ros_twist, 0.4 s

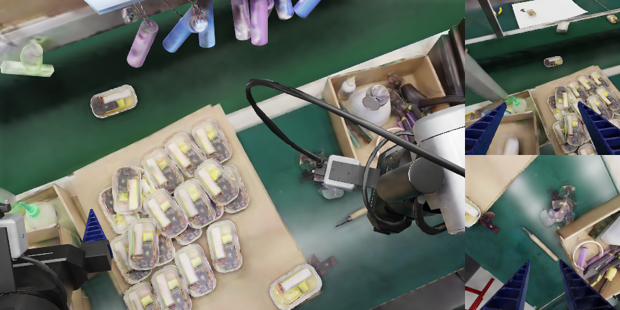R 228 -130 121, 16 4 -99, 80 -59 11, 44. L 347 322 234, 80 -21 -56, -26 -97 -2, 103. Camera 146 146 879, 29 -12 -95, -38 -93 0

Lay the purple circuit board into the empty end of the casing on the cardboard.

right_twist: {linear: {x: -0.120, y: 0.160, z: -0.131}, angular: {x: -0.15, y: 0.30, z: 1.28}}
right_gripper: {position: 0.035}
left_twist: {linear: {x: 0.000, y: 0.000, z: 0.000}, angular: {x: 0.00, y: 0.00, z: 0.00}}
left_gripper: {position: 0.103}
